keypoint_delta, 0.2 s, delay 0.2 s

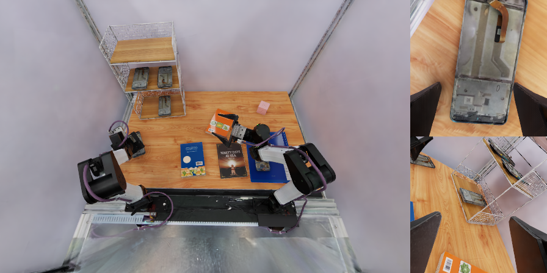R 50 622 433, -96 -17 24, 29 -64 72, 84. L -422 839 420, -28 72 64, 83 -15 53, 84. Camera 864, -1 86 51, 100 1 0

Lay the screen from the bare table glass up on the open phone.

R500500500499503497501498503 L512506502509510494487484511
